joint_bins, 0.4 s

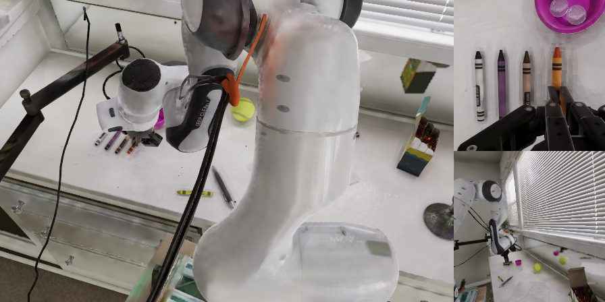R joints 24 31 23 -129 -86 175 -52, 302 480 24, 18 33 -93, 1 -94 -34, 8. Camera -219 -1 846, 56 24 -79, 40 -92 0

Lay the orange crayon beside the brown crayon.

132 127 125 128 133 129 125 66
